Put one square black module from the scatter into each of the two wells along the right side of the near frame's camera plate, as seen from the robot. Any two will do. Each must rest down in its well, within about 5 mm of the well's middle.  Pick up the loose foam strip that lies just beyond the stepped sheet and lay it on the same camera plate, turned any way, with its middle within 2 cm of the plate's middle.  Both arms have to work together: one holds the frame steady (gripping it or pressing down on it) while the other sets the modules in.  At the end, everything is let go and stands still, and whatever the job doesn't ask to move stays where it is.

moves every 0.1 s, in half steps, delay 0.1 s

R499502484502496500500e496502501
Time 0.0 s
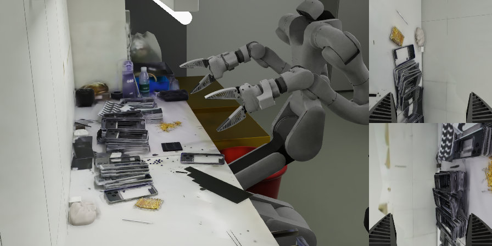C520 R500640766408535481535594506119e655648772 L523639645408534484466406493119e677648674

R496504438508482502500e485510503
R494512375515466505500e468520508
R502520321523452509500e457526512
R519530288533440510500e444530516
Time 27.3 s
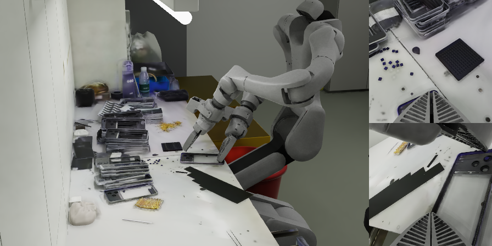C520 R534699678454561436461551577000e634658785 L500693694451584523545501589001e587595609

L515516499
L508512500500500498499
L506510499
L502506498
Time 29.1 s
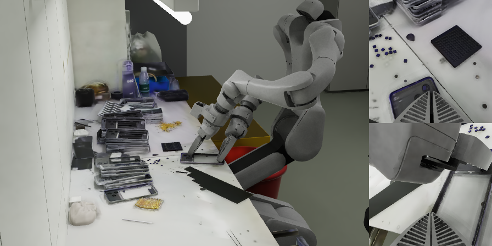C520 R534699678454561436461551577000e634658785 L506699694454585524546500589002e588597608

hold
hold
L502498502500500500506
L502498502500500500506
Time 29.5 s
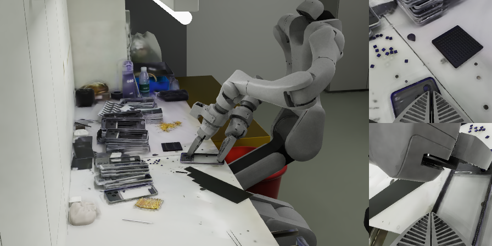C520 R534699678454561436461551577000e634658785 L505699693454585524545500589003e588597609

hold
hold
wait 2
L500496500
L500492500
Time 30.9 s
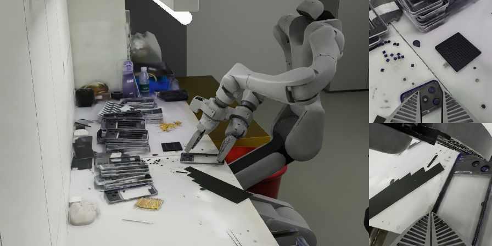C520 R534699678454561436461551577000e634658785 L505692691453585524545500589034e590593607

hold
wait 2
L479506461498492498500e500494498
L439520376495474493500e507486493
L416528306496460491500e512482490
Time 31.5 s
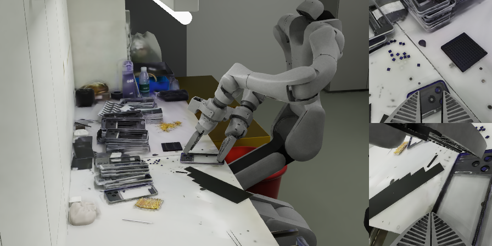C520 R534699678454561436461551577000e634658785 L502693684454586521541500591034e590592606

L436520328497464493500e514484491
L471508411496482497500e507492495
L492502476
hold
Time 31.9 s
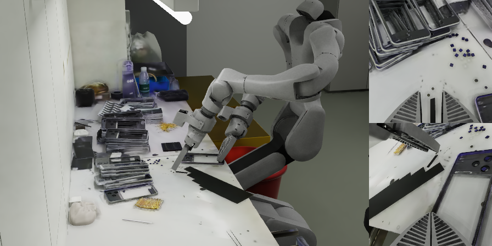C520 R534699678454561436461551577000e634658785 L492696659454588511524500597034e592589605

hold
hold
L504508499500500498479
L510514500498500498479
L512516502498500498491
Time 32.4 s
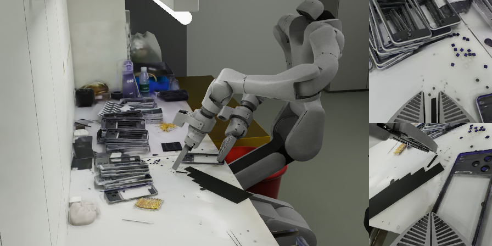C520 R534699678454561436461551577000e634658785 L492696659455588511524500597022e592589605

L514516503
L510512502
L508512500500500498500
L506510499
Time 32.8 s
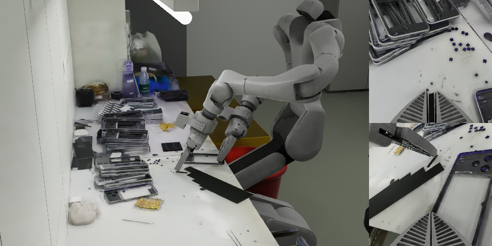C520 R534699678454561436461551577000e634658785 L494698659456589511524500597012e592590605

L506510499
L506510499
L504508499500500498500
L502506498
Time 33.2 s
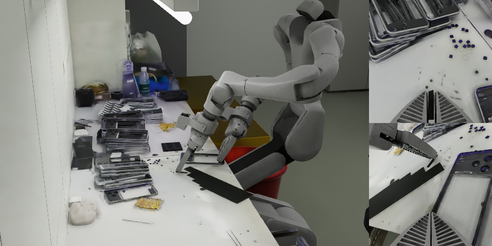C520 R534699678454561436461551577000e634658785 L495699659457589511524500597012e592590605

L504506499
L504506501
L502504500
L502504500
L502504500
L502504498
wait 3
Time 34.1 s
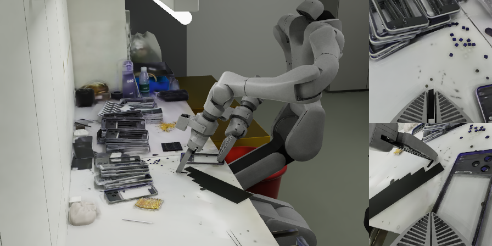C520 R534699678454561436461551577000e634658785 L495700659457590511524500597012e592590605

hold
hold
L500500500500500500487
L500500500500500500487
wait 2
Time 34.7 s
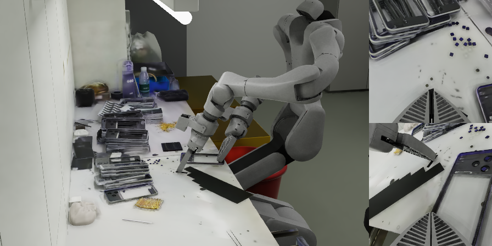C520 R534699678454561436461551577000e634658785 L495700659457590511524500597003e592590605

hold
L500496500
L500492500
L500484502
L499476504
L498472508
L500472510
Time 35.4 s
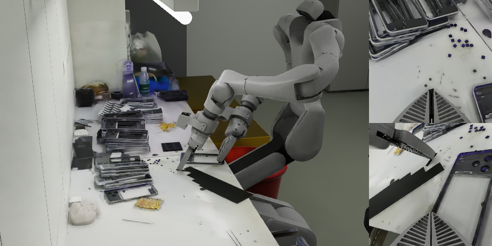C520 R534699678454561436461551577000e634658785 L496698660457590511524500597003e593589605

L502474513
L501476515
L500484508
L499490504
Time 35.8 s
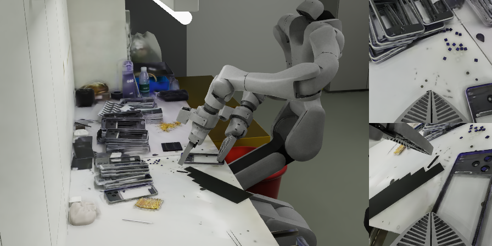C520 R534699678454561436461551577000e634658785 L496694662457590511524500597000e592588605

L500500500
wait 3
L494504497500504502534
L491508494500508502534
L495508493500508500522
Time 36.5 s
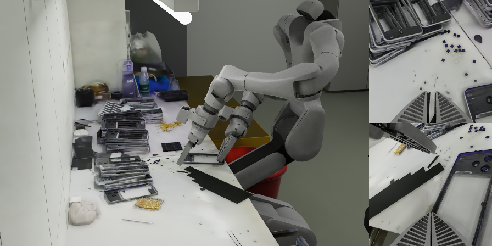C520 R534699678454561436461551577000e634658785 L495694662456589512526500596020e592588605

L495506493500506500500
L495506493
L495506493500504502500
L495506495500506502500
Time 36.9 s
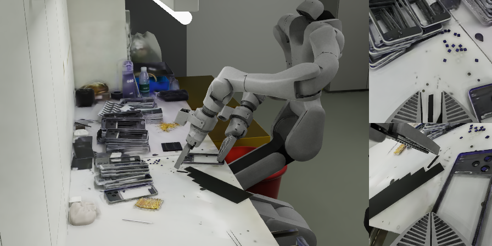C520 R534699678454561436461551577000e634658785 L494695661456589514530500596032e592588605

L497506495500506502500
L499506496
L502504498
hold
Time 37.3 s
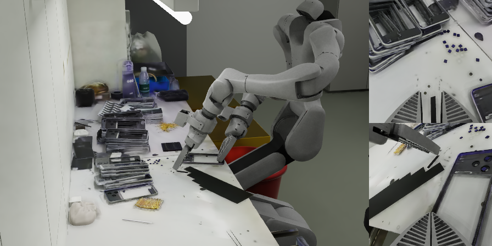C520 R534699678454561436461551577000e634658785 L493696660455588515533501594032e593588604

hold
L504508499498498498481
L504514501499498496481
L505514505501498496492
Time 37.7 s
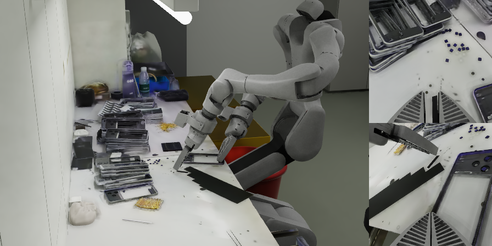C520 R534699678454561436461551577000e634658785 L493697660456589514533501595016e593589605

L505510505
L506508503
L506506503500500498500
L504504503
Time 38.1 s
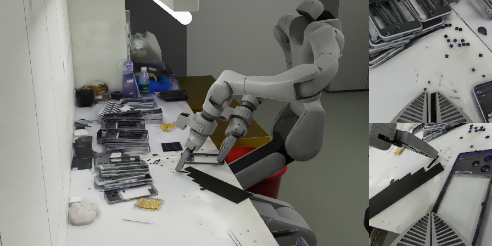C520 R534699678454561436461551577000e634658785 L494699660457589514532501595012e592589605

L501502504
L501502504
L502502502
L502502502
L502502502
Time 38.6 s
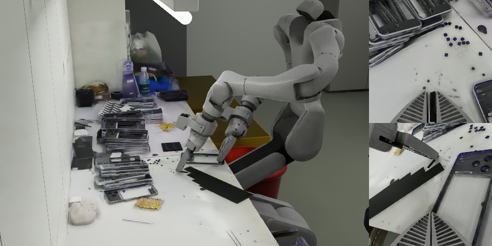C520 R534699678454561436461551577000e634658785 L495700660458590514532501595012e592590605

L502502502
L502502502
hold
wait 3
L502500502500500498487
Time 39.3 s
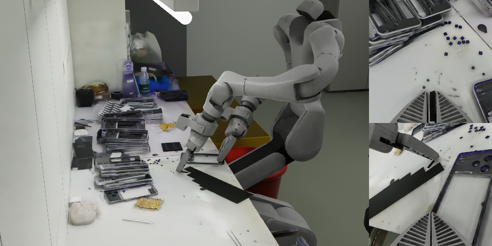C520 R534699678454561436461551577000e634658785 L495700660458590514532501595012e592590605

L502500502500500498487
hold
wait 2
L500496498
L500492498
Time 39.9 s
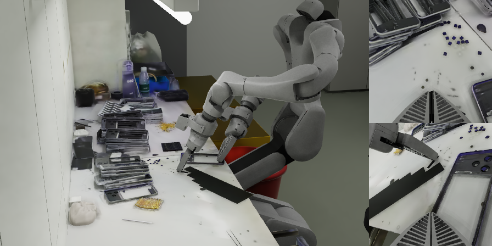C520 R534699678454561436461551577000e634658785 L495700660458590514532500595003e592590605

L500484502
L498478502
L497472506
L498472508
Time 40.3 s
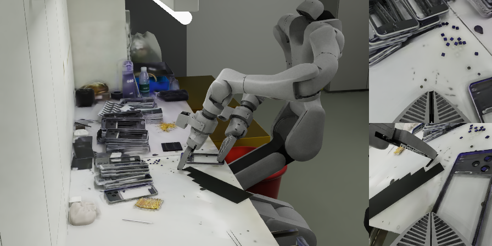C520 R534699678454561436461551577000e634658785 L496698661459590514532500595003e592589605

L500476510
L500478512
L498484508
L495490503
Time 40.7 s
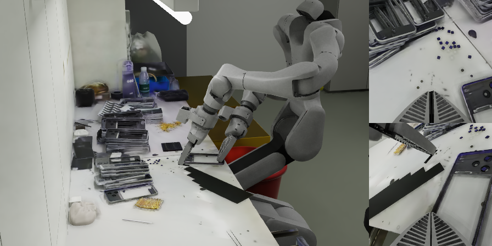C520 R534699678454561436461551577000e634658785 L497694663459590514532500595003e591587605

L496496501
L498496502
L498496500
L496496499
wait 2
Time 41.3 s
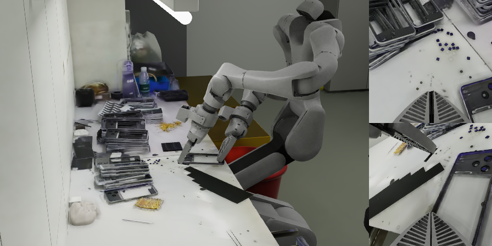C520 R534699678454561436461551577000e634658785 L496693663459590514532500595003e591587605

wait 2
L499500506502502500497e500500500
L496500520502510502497e498502502
L493500533501518504497e491502504
L498502553501526504497e486504508
L504502562502532502497e482504511
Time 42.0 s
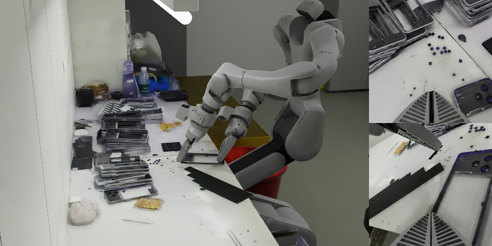C520 R534699678454561436461551577000e634658785 L495693668458589519541500591003e590587606

L510504565502536500497e481504513
L515506560500536500497e479504512
L520508553498534500497e481504513
L524506545496532497497e481504513
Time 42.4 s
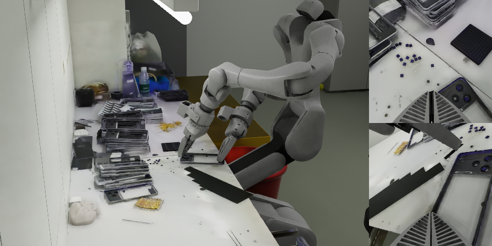C520 R534699678454561436461551577000e634658785 L497694681464588529562500578003e587588608

L524506535496526497497e484502511
L517504526498518498497e488502508
L511504514498512498497e493502505
L505502505e495500503
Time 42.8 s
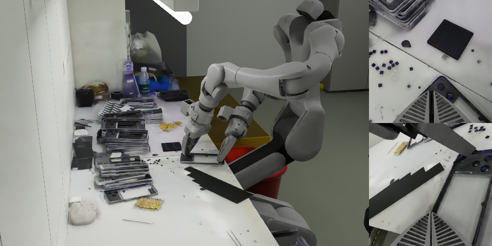C520 R534699678454561436461551577000e634658785 L501695687470590533574500567003e584589610

hold
hold
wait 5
L500506500
L500510500
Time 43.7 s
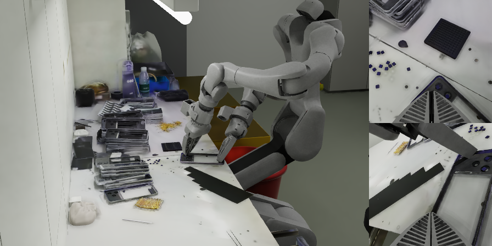C520 R534699678454561436461551577000e634658785 L501695687471590533575500566003e584589610

L500512502
L501510504
L501508504
L499510504
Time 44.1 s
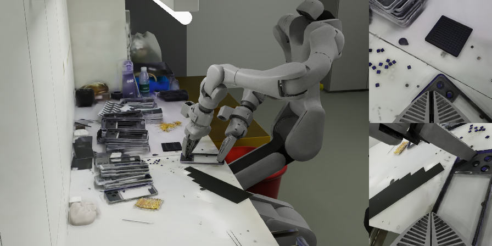C520 R534699678454561436461551577000e634658785 L501697687471590533575500566003e583589610

L501510504e496492501
L501508506e496488501
L493496503
L496496501
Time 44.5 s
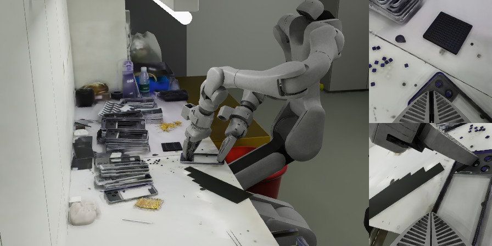C520 R534699678454561436461551577000e634658785 L502699687472590533575500566003e583588611

L497498504
L497498504
hold
hold
hold
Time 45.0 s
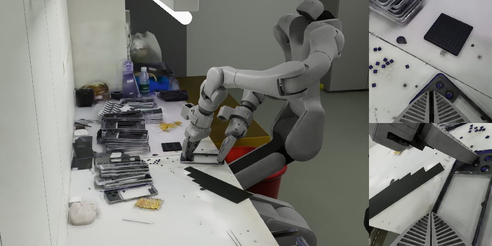C520 R534699678454561436461551577000e634658785 L502699687471590533575500566003e583588611

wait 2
L500500500500500500514
L500500500500500500508
L500500500500500500505
hold
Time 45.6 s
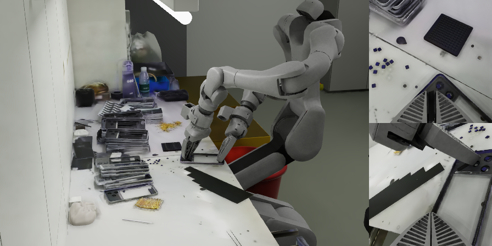C520 R534699678454561436461551577000e634658785 L501699687471590533575500566011e583588611

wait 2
R502498502 L500496500
R502496500 L500490500
R502490500 L500480498
R502482500498500502500 L501472496
R500484500 L501482494
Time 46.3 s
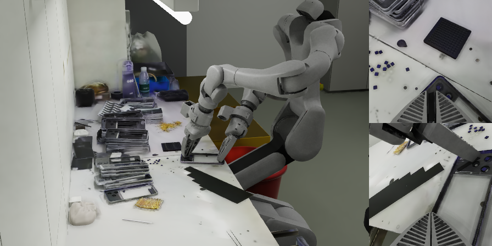C520 R534698678454561436461551577000e634658785 L501696688471590534575499566011e583587610

R499478504 L504484491498500500528
R496468507 L508478489498500500528
R496466511 L506472489500500500515
R496474507 L504480489e505472495
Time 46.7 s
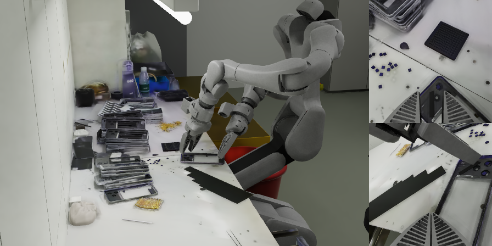C520 R535695679453561435460551576000e634658785 L502691687471590533575500566036e584585609

R498474510 L507480487e505470495
R499470514 L498466487
R499468516 L504468489
R500478512 L508482491
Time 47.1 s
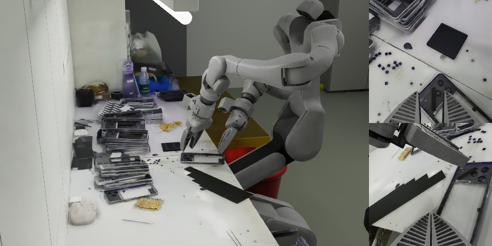C520 R535690681453561435460551576000e634658784 L503687684471590533575500566038e585580608

R499488506 L505494495
R500492502 L504500499
R498494502 L504500499
R498494502 L504500499
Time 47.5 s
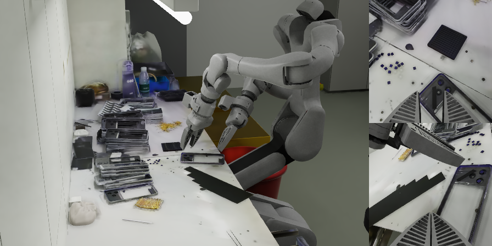C520 R535689682453560435460551576000e634658784 L503686684470589534575500566038e587579607

R500494500 L504500499
R500496500
hold
hold
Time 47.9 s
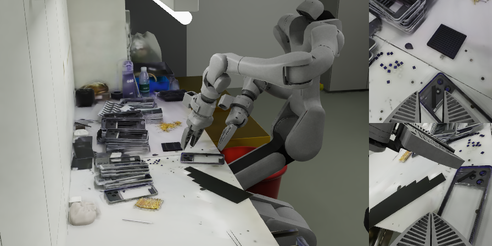C520 R534688682453560435461551576000e634658784 L503686683471590533575500566038e587579607

hold
hold
hold
hold
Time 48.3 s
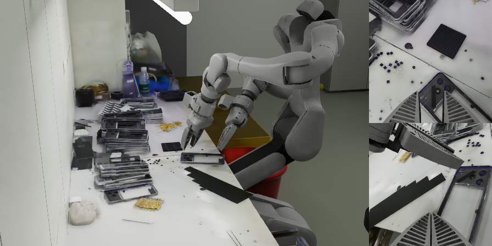C520 R534688682453560435461551576000e634658784 L503686683471590533575500566038e587579607

hold
hold
hold
hold
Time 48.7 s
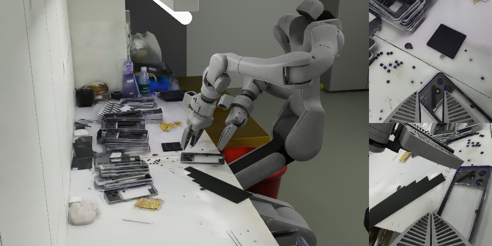C520 R534688682453560435461551576000e634658784 L503686683471590533575500566038e587579607

hold
hold
hold
hold
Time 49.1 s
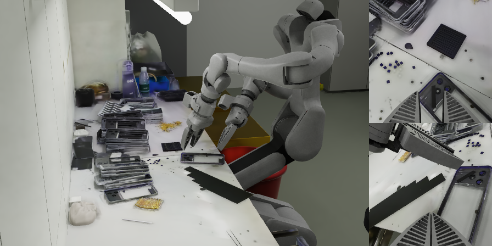C520 R534688682453560435461551576000e634658784 L503686683471590533575500566038e587579607

done
